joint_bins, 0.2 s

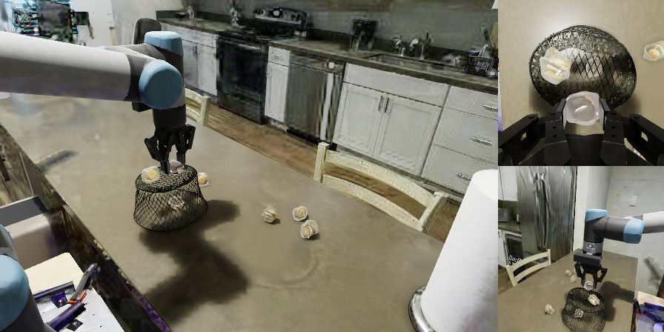R joints -181 -99 113 -104 -90 -99, 417 123 158, 0 -1 -100, 99 13 0, 38. Camera 44 -527 562, 61 63 -48, 73 -68 4

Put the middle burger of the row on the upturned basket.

128 130 133 121 128 128 113
